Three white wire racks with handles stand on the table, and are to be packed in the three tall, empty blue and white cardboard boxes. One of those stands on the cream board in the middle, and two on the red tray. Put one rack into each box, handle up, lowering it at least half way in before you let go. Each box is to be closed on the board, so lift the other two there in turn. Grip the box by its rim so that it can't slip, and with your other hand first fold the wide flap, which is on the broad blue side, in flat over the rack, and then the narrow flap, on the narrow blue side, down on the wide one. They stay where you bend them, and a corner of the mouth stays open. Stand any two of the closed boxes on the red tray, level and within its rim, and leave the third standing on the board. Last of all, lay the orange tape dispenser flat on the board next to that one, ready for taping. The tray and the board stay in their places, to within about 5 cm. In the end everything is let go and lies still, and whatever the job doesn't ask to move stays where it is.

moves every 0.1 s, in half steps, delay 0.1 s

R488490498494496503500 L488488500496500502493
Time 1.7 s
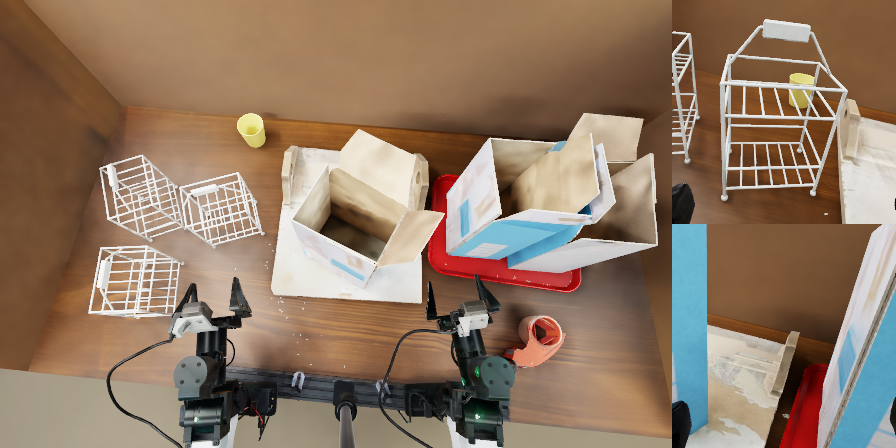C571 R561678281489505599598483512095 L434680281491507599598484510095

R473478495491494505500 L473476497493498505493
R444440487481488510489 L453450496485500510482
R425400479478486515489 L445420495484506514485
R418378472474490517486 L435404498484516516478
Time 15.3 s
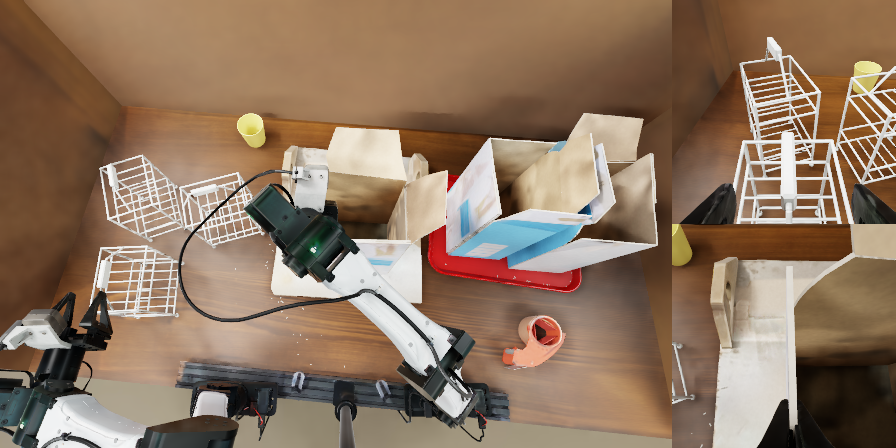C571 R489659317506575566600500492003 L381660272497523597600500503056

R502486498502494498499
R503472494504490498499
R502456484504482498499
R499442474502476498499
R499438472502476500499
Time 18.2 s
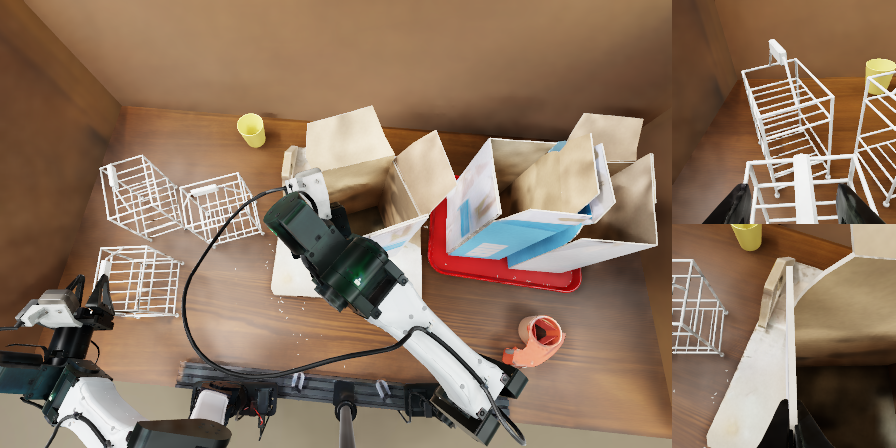C571 R487644306478574564594499533003 L379666281496520598600506502042

R490514451494432497499 L504532516494496487500
R492516451494430499499 L507526509497498490500
R492518451494430501499 L509522507497500492500
R492518449496428502499 L511520507497500492500
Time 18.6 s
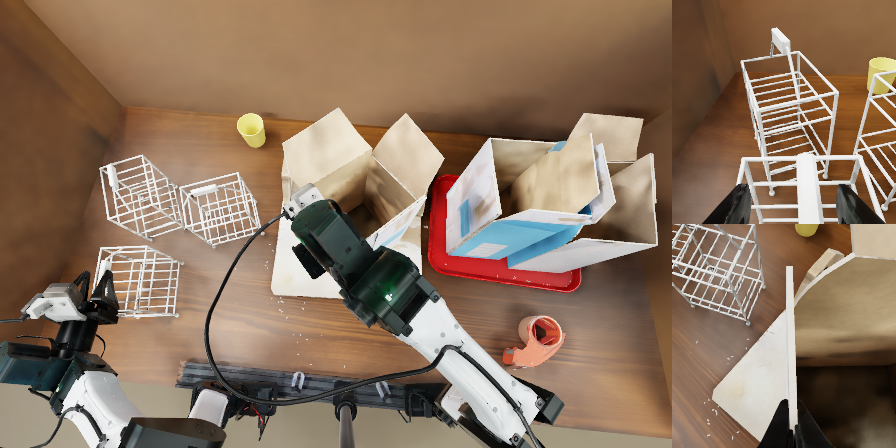C571 R488644298461575553579498561003 L378668283495522597600503504042

R491520445496428502499 L511520507497500492500
R493520442497426504499 L511520505497500492500
R493524444495430505499 L506514503
R495528446495434507499 L502508502
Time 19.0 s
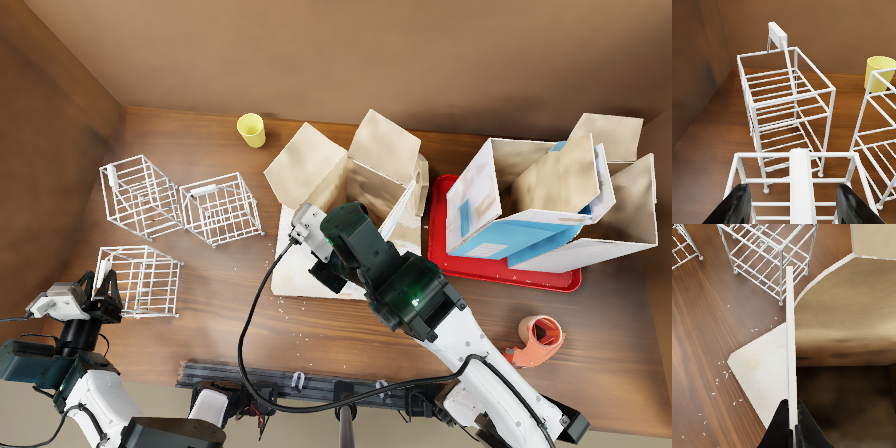C571 R490646290447576538556498583003 L379670284496523597600500505042

R495540456495448505499 L502504502
R494548468495460505499
R492552483495474507499
R491554493495484507499
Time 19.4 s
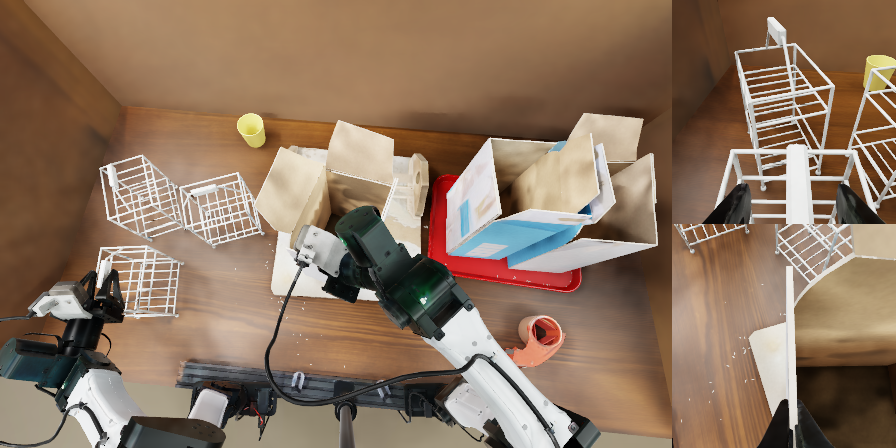C571 R490651284441577524536498593003 L379671284496523597600499505042

R493544495495490505499
R495534495493494505499
R496518497495496507499
R496510499495496507499
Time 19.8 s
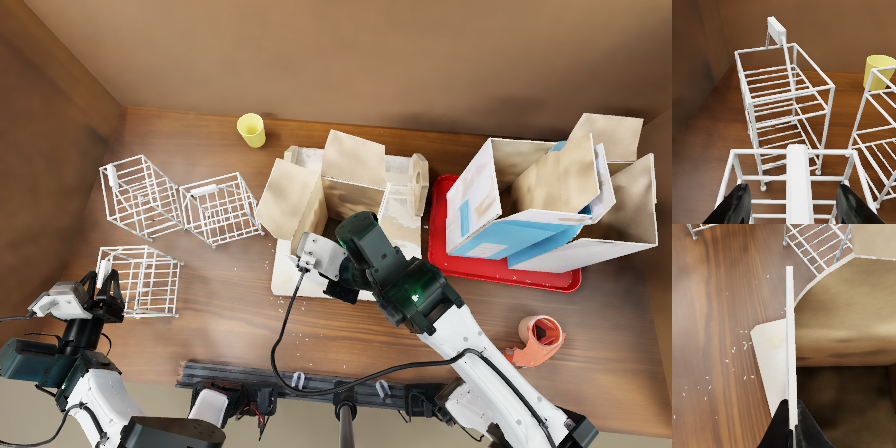C571 R490658284440577522532498595003 L379671284496523597600499505042

R494506499495496507499
R494506499495496507499
R494506499493496507499
R494506499493496507499
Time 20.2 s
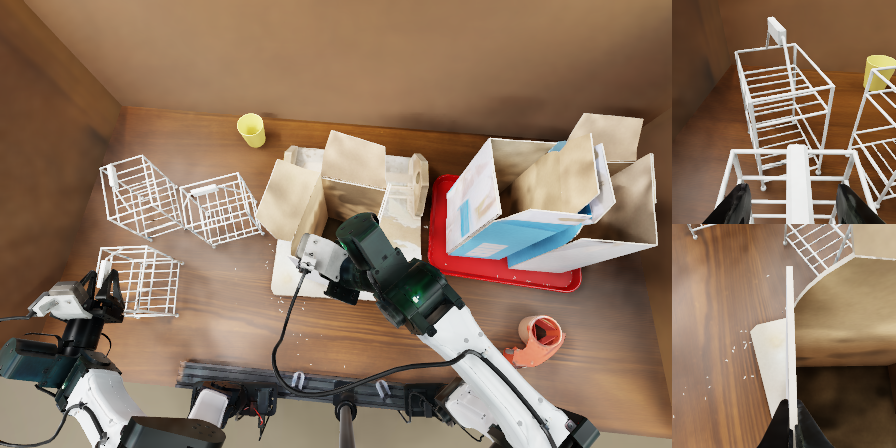C571 R490658284440577522532498595003 L379671284496523597600499505042

R494508499495496505499
R496508499
R496506500
R498504502
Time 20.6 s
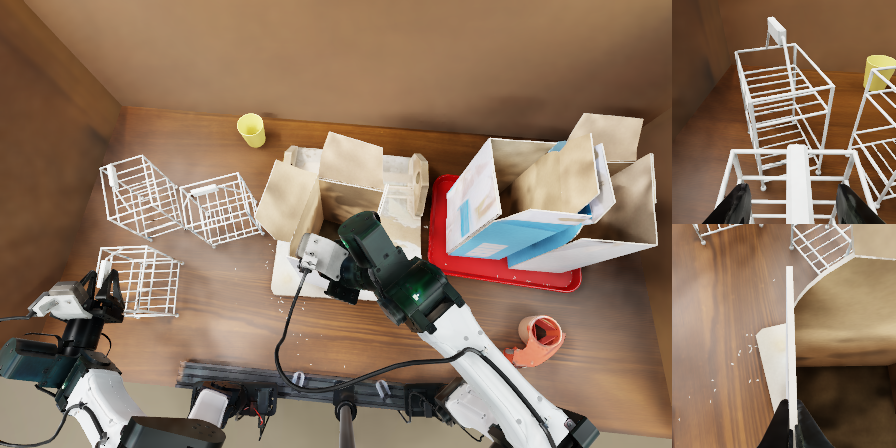C571 R490658283437575520531500595003 L379671284496523597600499505042

R498504502
R498504502
R498504502
R500504504
R500504502
R500504502
R498504502
R498504502
R500504502
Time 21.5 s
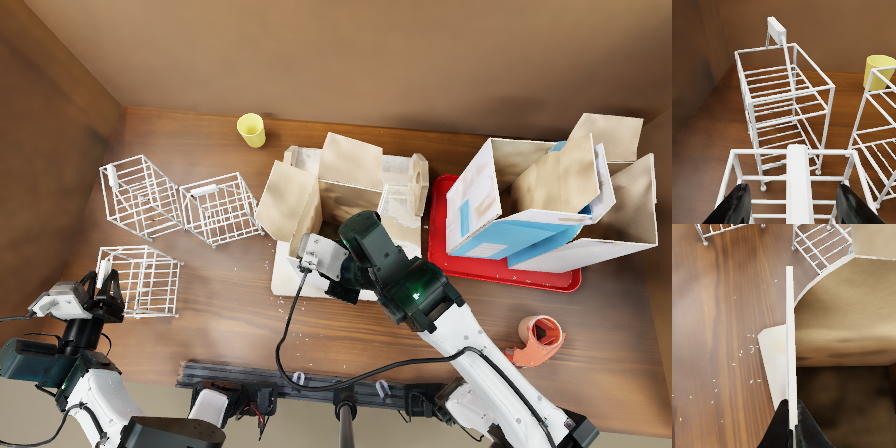C571 R490658283437575519530501595003 L379671284496523597600499505042

hold
hold
R500502502500502500540 L500500500500500502460
R500502502500502500540 L500500500500500502460
R502504500498502498528 L500500500500500500483
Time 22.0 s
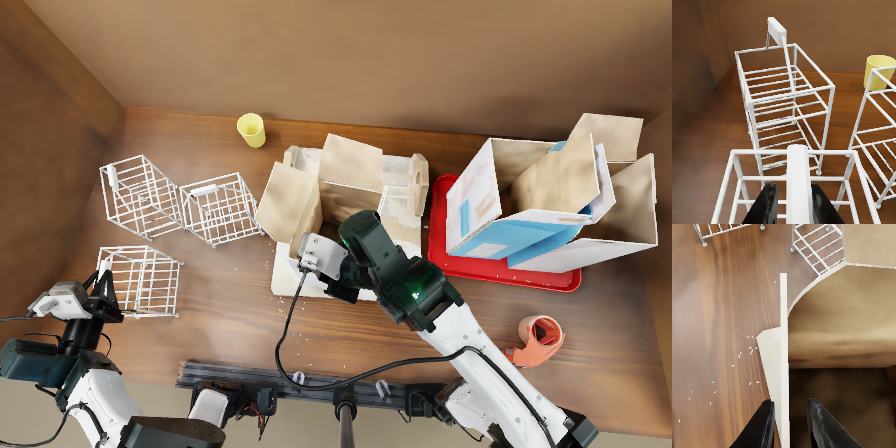C571 R489658284437575520530500595041 L379671284496523597600499504010

R502504498498502498506 L498500500500500500491
R502504500 L498500500500500500490
R502504500 L498500500500500500490
R502504500
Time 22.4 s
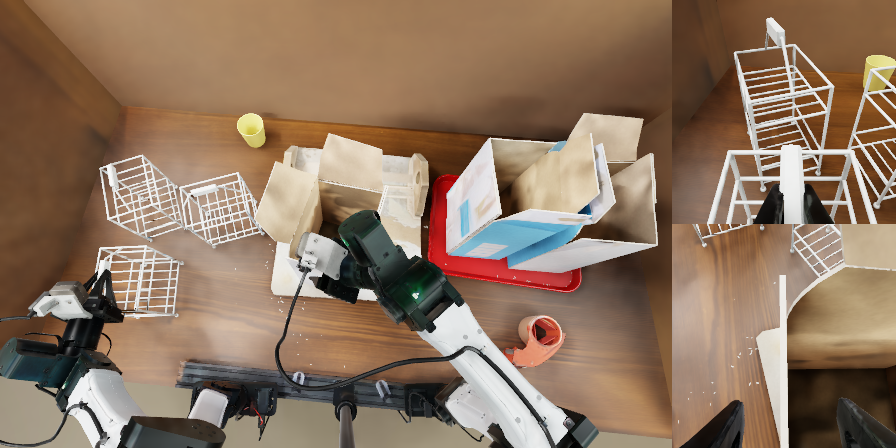C571 R489658284437575520530500595046 L379671284496523597600499504010

R502504500
R504486498 L500480500502502504490
R506468497 L502460502505504505490
R508430499502502504500 L506434501505504505490
R510394503509504507500 L508408501505504505490
R532394500518520516500 L529374502507504507490
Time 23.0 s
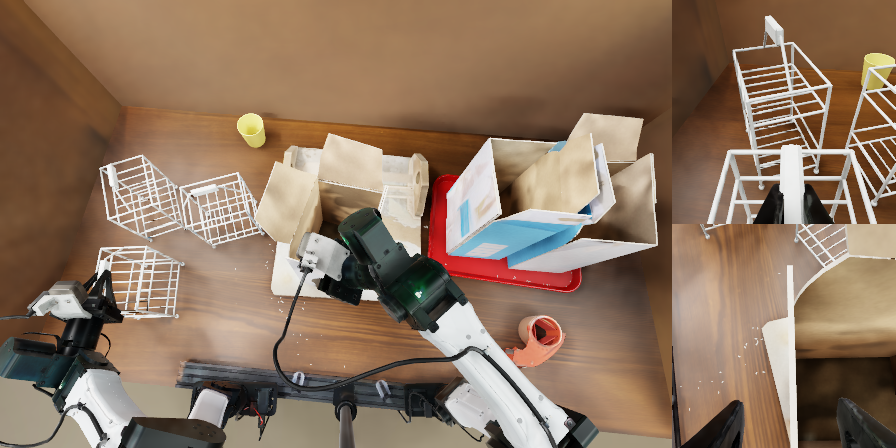C571 R492652282439577518531502595046 L380670284497526596600496505010

R548408498525534523500 L547342504512506515490
R581430486528550529500 L567306504517508520490
R604438475530558532500 L579284500519508524490
R618454473531564536505 L586282497521508522490
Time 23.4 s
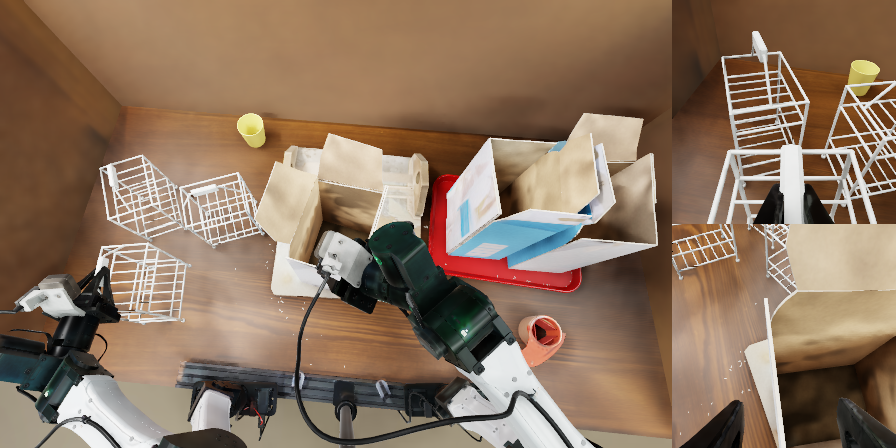C571 R499642281435566538545494589046 L387658284497529596600492505010

R620464477529566537505 L592290495521506520490
R623476481527568537500 L594298494520504518490
R623478483527566539500 L596304492520504516490
R617482485525562537500 L595304488522502515490
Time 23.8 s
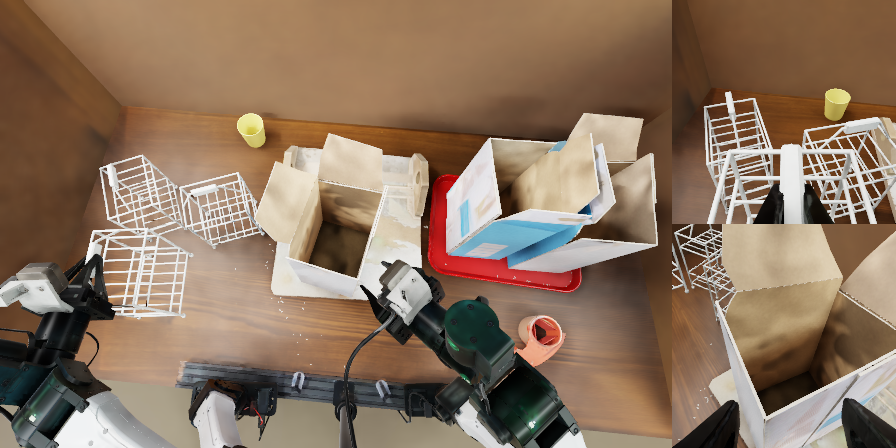C571 R517636275440542568572491569050 L399634284499527596600496502010

R609484486523556537500 L595304484524502513490
R584486492518544528500 L596306478528500513490
R562492496513534521500 L596308474530500510490
R536494501507522511500 L593314470531500508490
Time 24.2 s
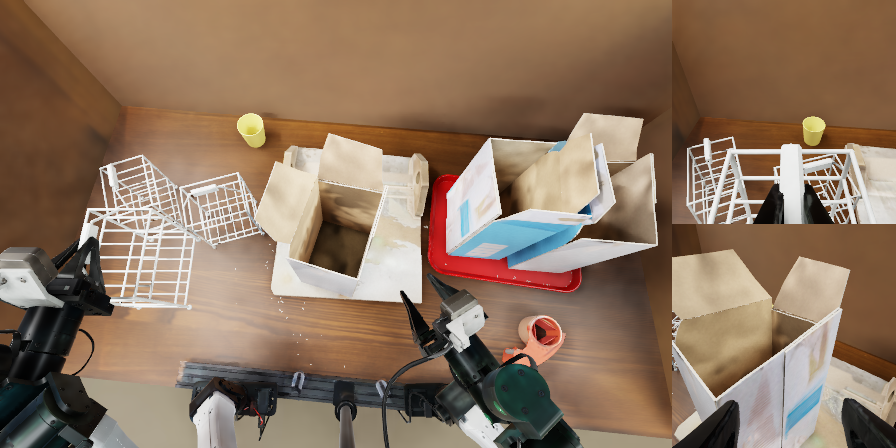C571 R532633272453522586587497548050 L414611285502521598600498499010

R522494501505514507500 L589318469533498504490
R514492500503508506500 L582324466534498502490
R510492499503504506500 L577328458536498498490
R508490497503502506500 L571338455538500495490
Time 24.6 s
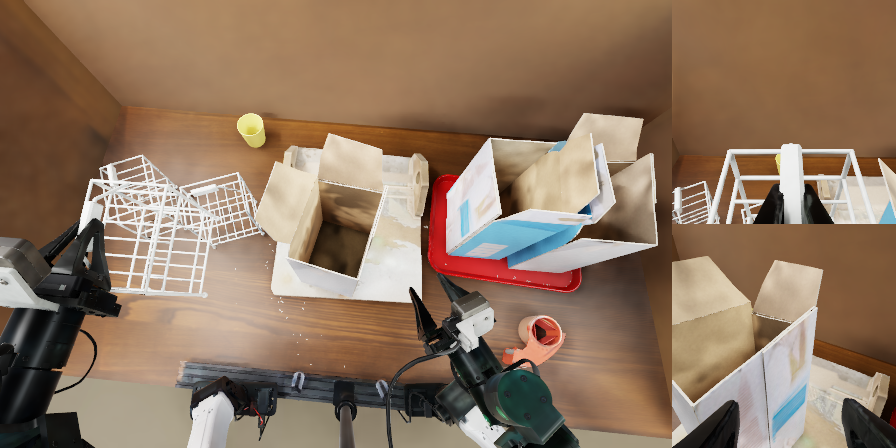C571 R535633273459520589591499542050 L431588284509512599600499491010

R505490495 L567348453539502491490
R503492496 L567370459537504487490
R502494498 L566388466532506482490
L566408478524506481490
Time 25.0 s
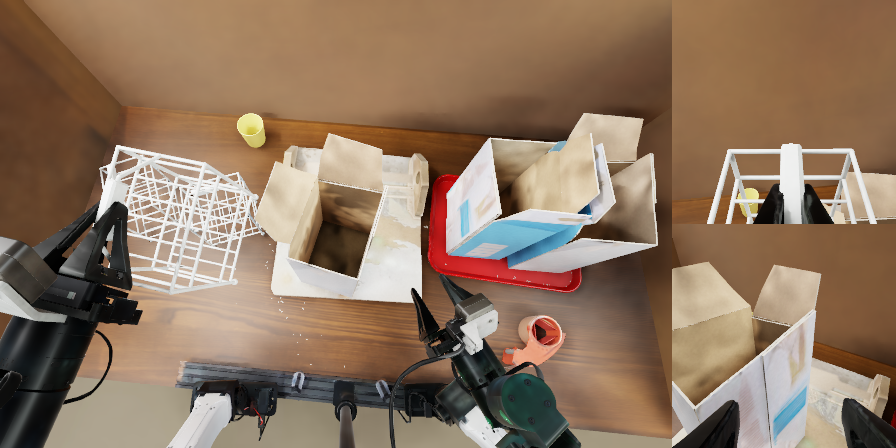C571 R535632272459518589591500542050 L453570282527500596596498473010

L565420486520504479490
L566440498516500480490
L565454504512496480490
L560474515508490483490
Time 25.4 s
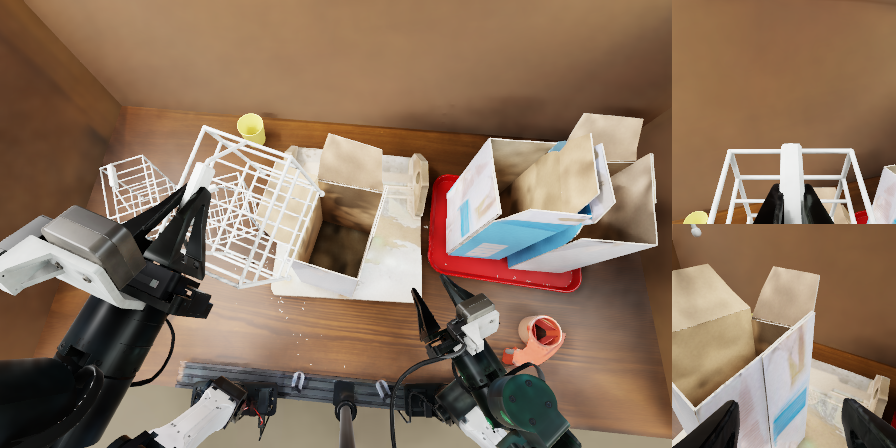C571 R535632272459518589591500541050 L474567285540499592592495460010

L558494525502486488490
L549514534499484494490
L543528541496484499490
L533530538498484500490
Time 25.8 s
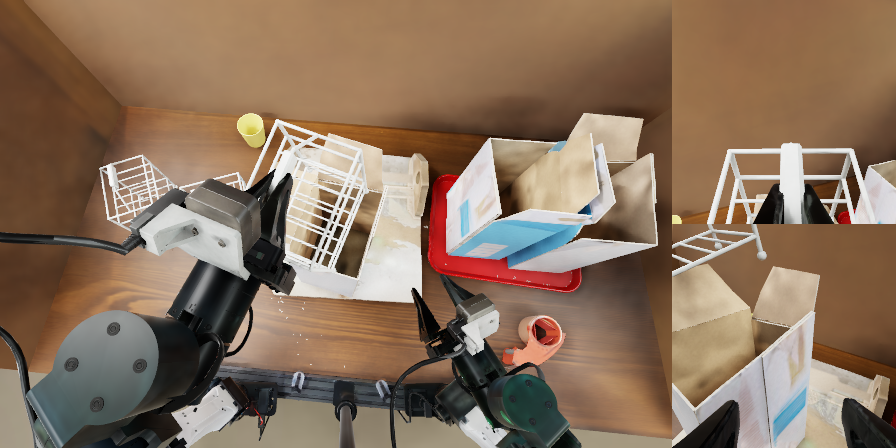C571 R535632272459518589591500541050 L490576292539506592592497461010

L524522531502484500490
L511508521504486498490
L502500514506488497490
L491486507507490495490
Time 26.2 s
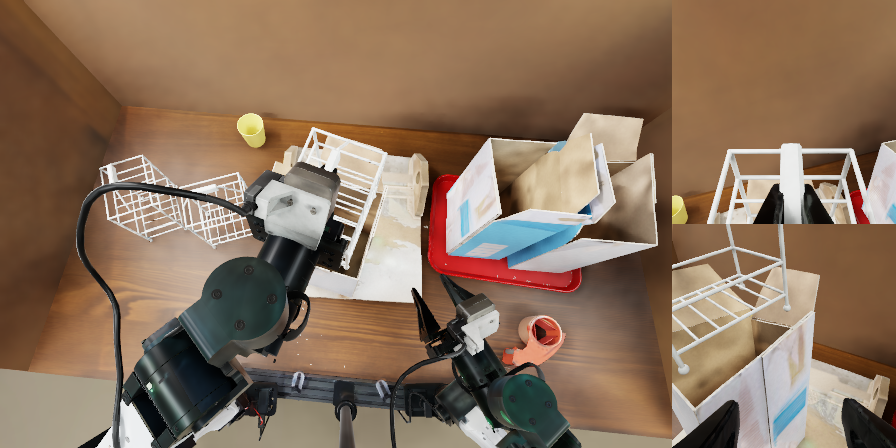C571 R535632272459518589591500541050 L499588299535515593593502464010

L486476502509492493490
L481462496511492491490
L477454493513492488490
L474450489512492486490
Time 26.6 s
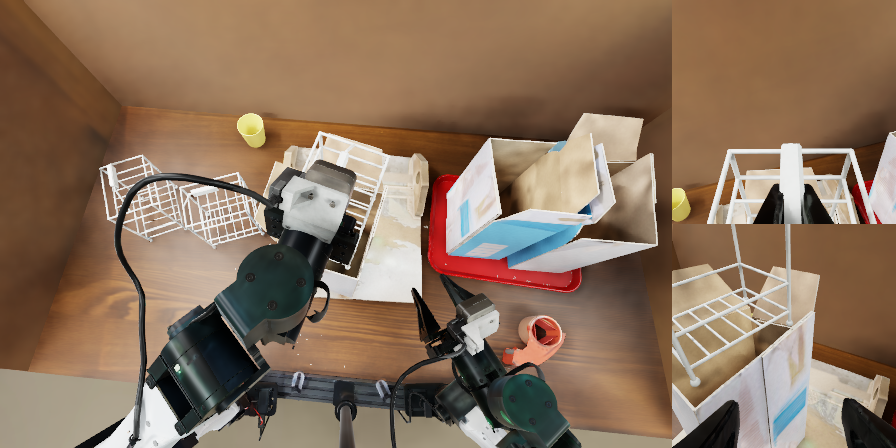C571 R535632272459518589591500541050 L501591301534517593594504465010

L472448489512494486490
L472448489512494486490
L474448489513494488490
L474452487511494489490
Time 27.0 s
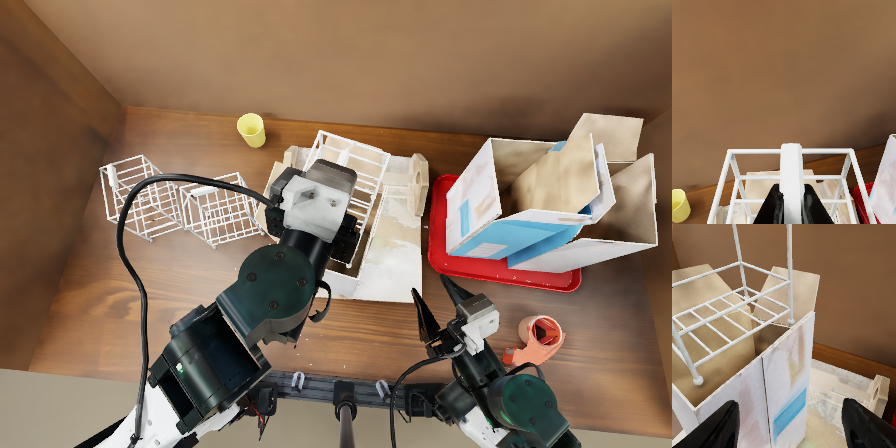C571 R535632272459518589591500541050 L501590301533515593594503466010

L476458487509496491490
L478460487509498491490
L484466488507500491490
L486478488505500495490
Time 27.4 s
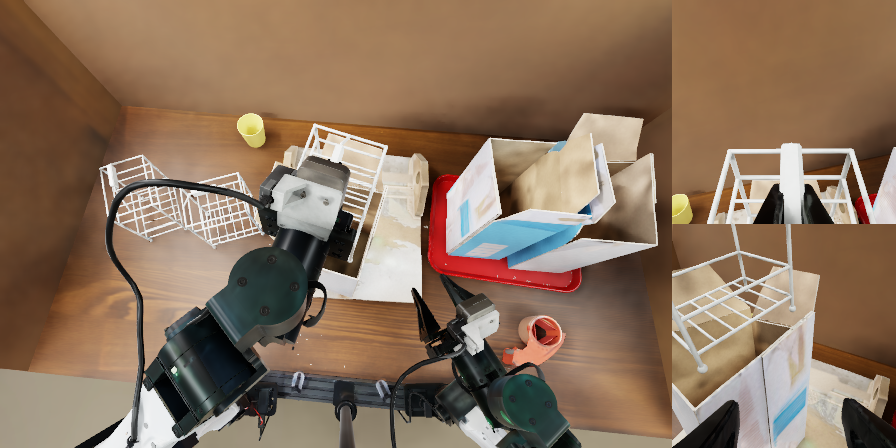C571 R535632272459518589591500541050 L499588301532512594595502468010

L489484489
L493490493
L498496496
L504502500
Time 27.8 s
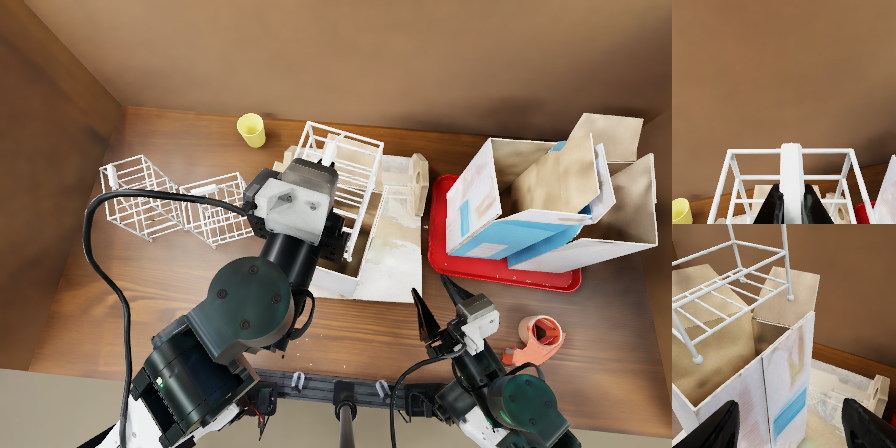C571 R535632272459518589591500541050 L497585299531510594595500469010

L504504501
L504504501
L506520503498500500490
L507536507496498500490
L509572511492498503490
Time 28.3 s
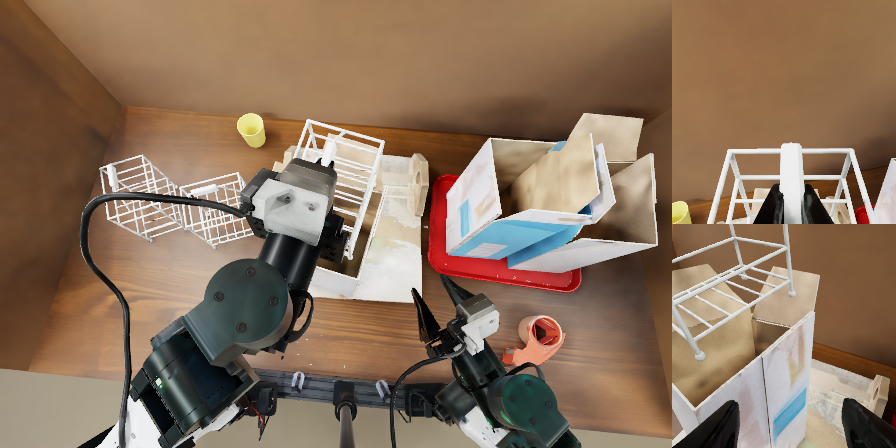C571 R535632272459518589591500541050 L497584299532508595595500468010

L512606517487496508490
L513624523483498508490
L511628525483498508490
L509626523485498506490
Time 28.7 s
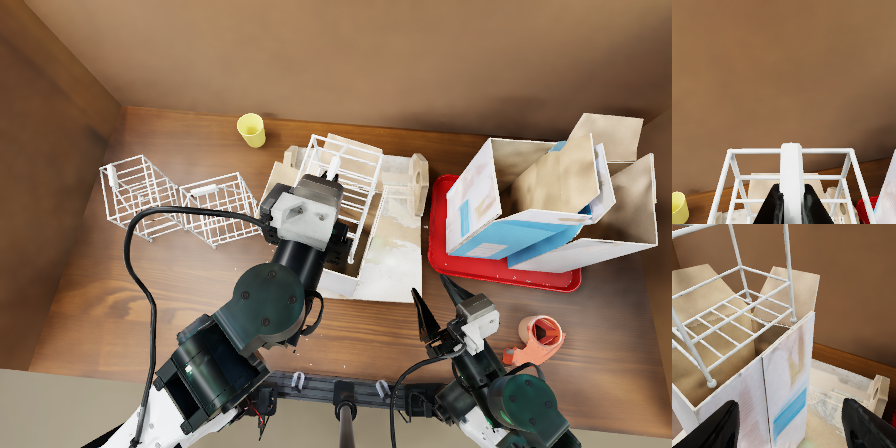C571 R535632272459518589591500541050 L499599301531512594595501469010

L505620522486500504490
L499618520486500502490
L496618519486500502490
L498620516486500502490
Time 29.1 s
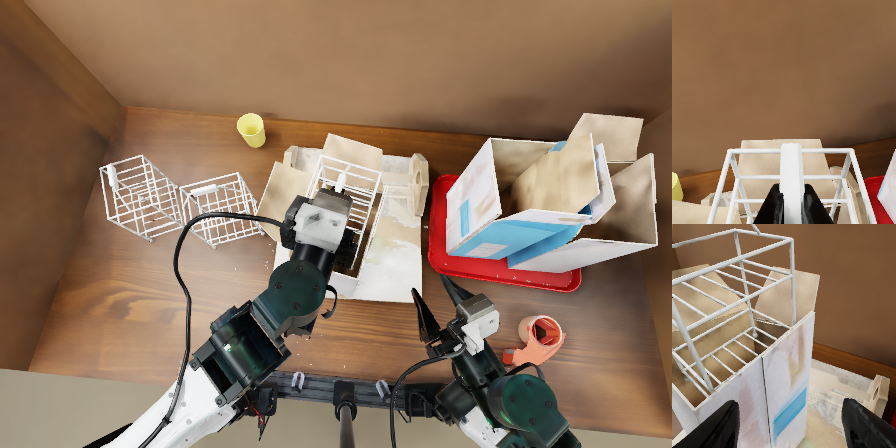C571 R535632272459518589591500541050 L500615304530516594595502470010

L498620514486500502490
L495622511488500501490
L493622509488500501490
L493614507490500503490
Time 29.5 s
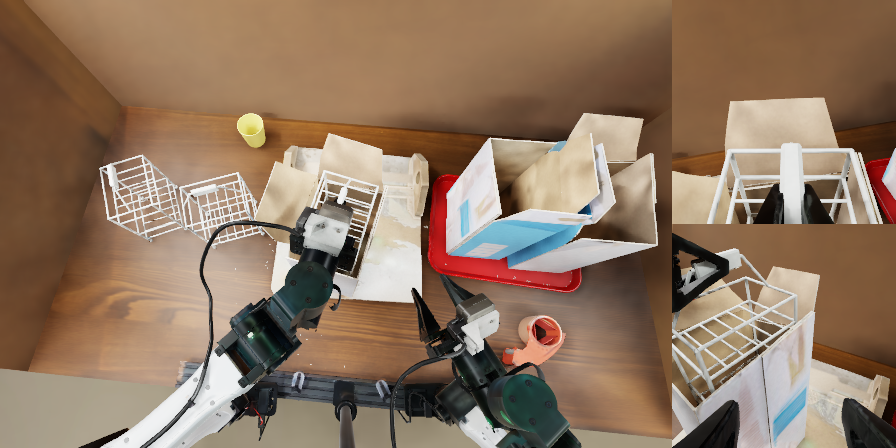C571 R535632272459518589591500541050 L502632305530519593595501469010

L491606507490500503490
L489582505490500501490
L488566503492500501490
L488544503494498501490
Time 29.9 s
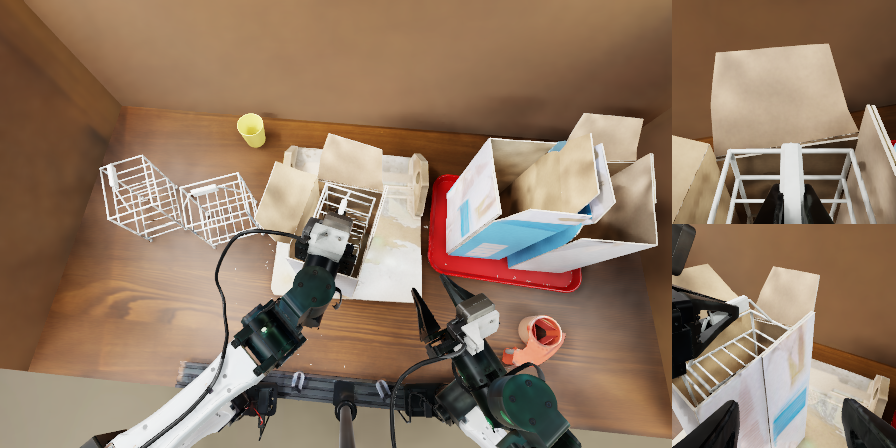C571 R535632272459518589591500541050 L502643306530521593595502469010

L490532503494498501490
L488526503494498501490
L488526503494498501490
L488526503494498501490
L488526503494498501490
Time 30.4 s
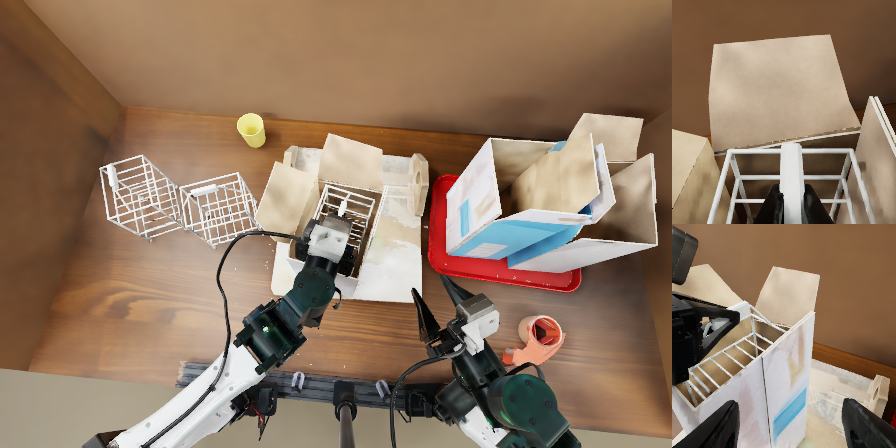C571 R535632272459518589591500541050 L502644306530521593595501469010

L490524501
L496514500
L498506500
hold
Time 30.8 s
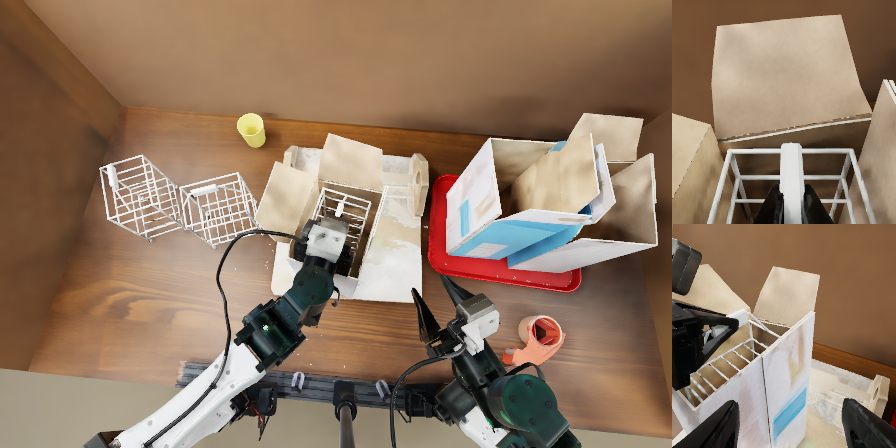C571 R535632272459518589591500541050 L500647306529523593595501470010

hold
hold
hold
L500500498500500500520
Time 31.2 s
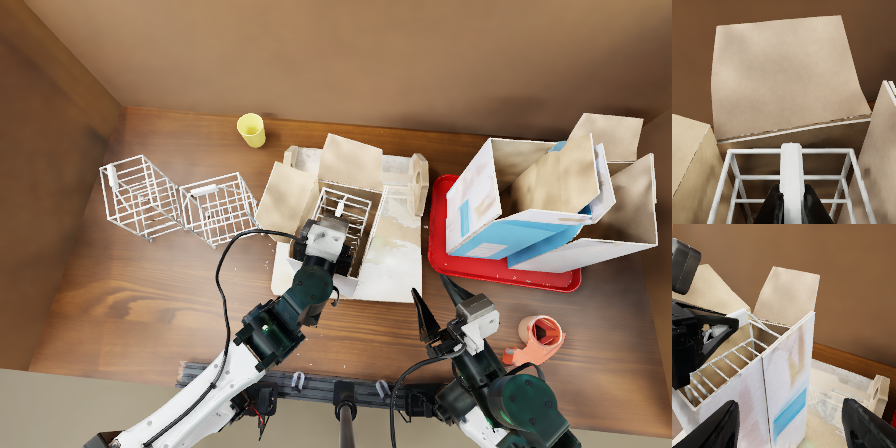C571 R535632272459518589591500541050 L500647306530523593595501469010

L500502500500500500520
L500506500498500502515
L507536507491500509500
L509544509489500511500
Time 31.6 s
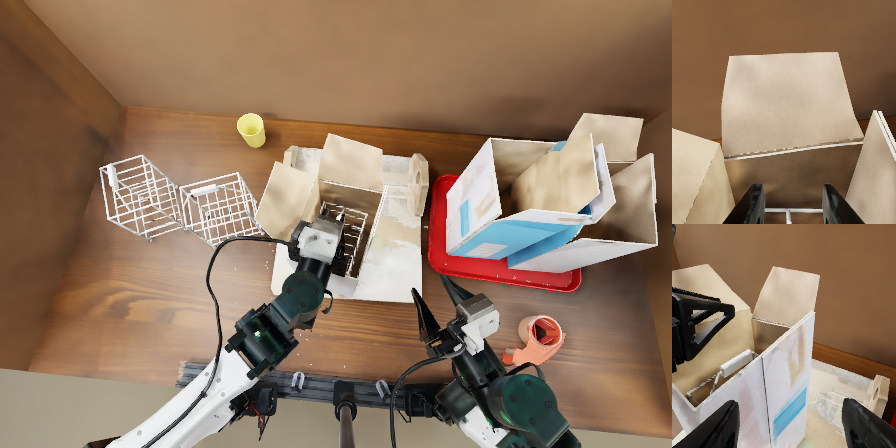C571 R535632272459518589591500541050 L499641305531517594595498469029

L509540509489500509500
L504514500493500507500
L499486488
L491450473500504500500
